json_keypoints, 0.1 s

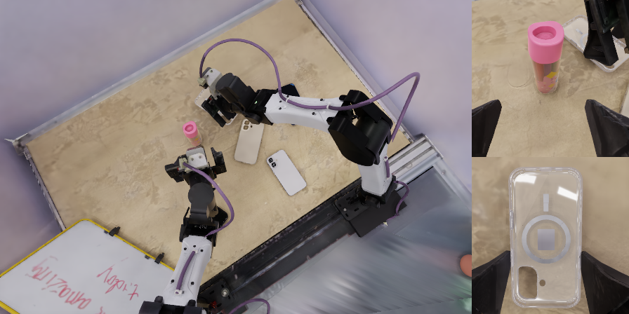R 493 -77 31, 64 25 -72, 36 -93 -1, 75. L 377 76 110, 92 -29 -28, -30 -95 0, 90. Camera 185 62 837, 17 -11 -98, -54 -84 0
{"right": {"points": [415.4, -107.3, 117.6, 475.6, -32.5, 31.3, 509.7, -121.2, 30.6]}, "left": {"points": [267.1, 111.4, 143.7, 360.3, 23.8, 110.6, 393.7, 128.9, 110.1]}}

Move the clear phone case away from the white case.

{"right": {"points": [418.9, -110.3, 111.9, 481.5, -38.4, 28.0, 512.3, -115.1, 26.0]}}
